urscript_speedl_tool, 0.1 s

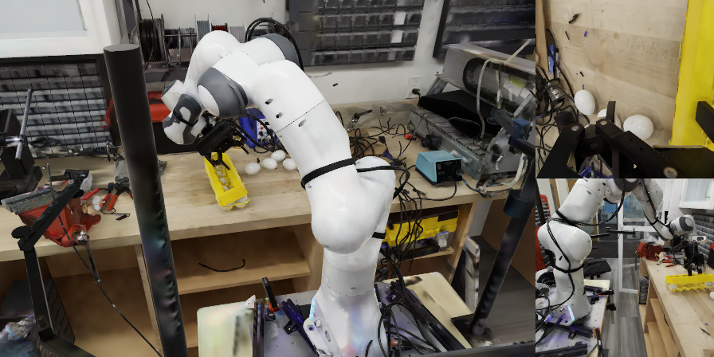R -103 650 1217, 56 81 18, -77 59 -24, 81. Camera 772, 0 51 86, 100 0 0

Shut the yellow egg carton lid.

speedl(in_tool([-0.008, -0.014, 0.070, 0.00, 0.00, 0.00]), a=5)
rq_move(22)
